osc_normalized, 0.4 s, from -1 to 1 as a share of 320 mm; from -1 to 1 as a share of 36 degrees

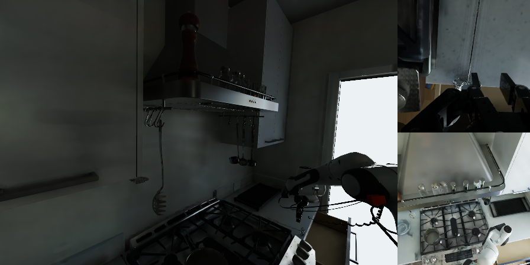R 539 -323 85, 8 -7 -99, 41 -91 10, 32. Camera -15 687 691, 89 -46 -8, -45 -89 3

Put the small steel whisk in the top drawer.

[0.047, 0.057, -0.027, 0.065, 0.082, -0.121, 0.27]
